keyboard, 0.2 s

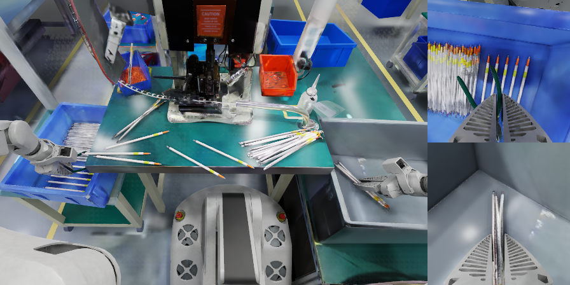R 605 889 440, -30 85 43, 82 0 57, 22. L -566 813 457, -8 97 21, 6 22 -97, 10. Camera 660, 0 81 59, 100 0 0

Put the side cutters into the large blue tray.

R> x22 L> a1 f17 w2 x10
